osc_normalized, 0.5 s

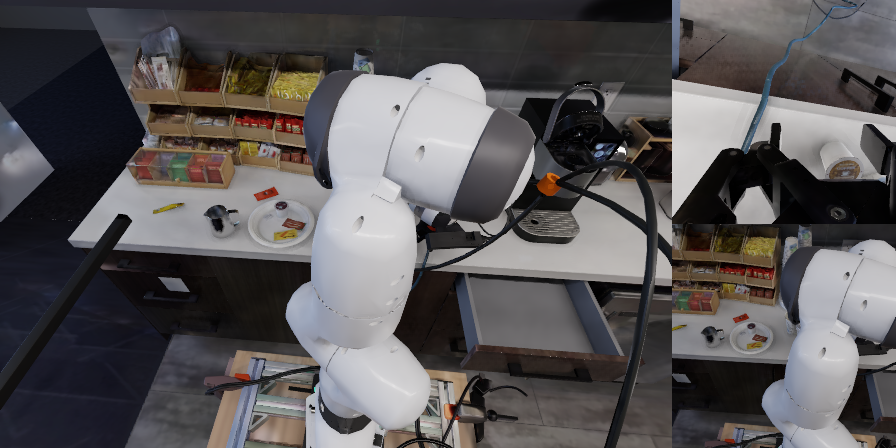R 404 -165 102, 7 14 -99, -25 96 12, 68. Camera -204 2 852, 67 8 -74, 12 -99 0

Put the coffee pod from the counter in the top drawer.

[0.221, 0.295, 0.021, -0.126, 0.059, 0.268, -0.66]
